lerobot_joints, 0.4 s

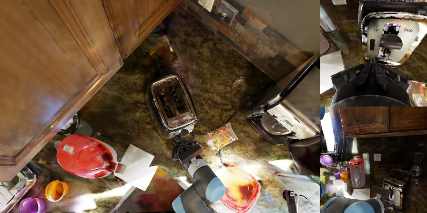R joints -231 -71 144 -175 -39 -75, 492 -94 56, 69 39 -62, 49 -87 0, 1. Camera 390 -14 1249, 21 -1 -98, -5 -100 0
{"j1.pos": -231.4, "j2.pos": -70.6, "j3.pos": 144.4, "j4.pos": -175.4, "j5.pos": -38.9, "j6.pos": -74.9, "grip.pos": 1}

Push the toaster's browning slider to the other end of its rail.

{"j1.pos": -233.3, "j2.pos": -69.4, "j3.pos": 139.9, "j4.pos": -170.0, "j5.pos": -38.6, "j6.pos": -77.8, "grip.pos": 0}
